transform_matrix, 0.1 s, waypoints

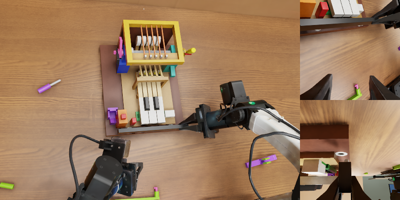R 281 -96 68, -3 71 -71, -100 -3 0, 12. L 169 87 141, 40 -62 -67, -26 -78 57, 44. Camera 140 206 860, 27 -23 -93, -6 -97 23
right matrix: 0.021 -0.999 -0.027 0.281 -0.706 -0.034 0.707 -0.096 -0.708 0.004 -0.707 0.068; gripper: 0.012
left matrix: 0.879 -0.257 0.401 0.169 0.054 -0.782 -0.621 0.087 0.473 0.568 -0.674 0.141; gripper: 0.044

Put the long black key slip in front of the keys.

right matrix: 0.020 -0.999 -0.037 0.286 -0.706 -0.041 0.707 -0.095 -0.708 0.012 -0.706 0.064; gripper: 0.000
left matrix: 0.881 -0.261 0.395 0.168 0.048 -0.780 -0.623 0.087 0.472 0.568 -0.675 0.141; gripper: 0.045
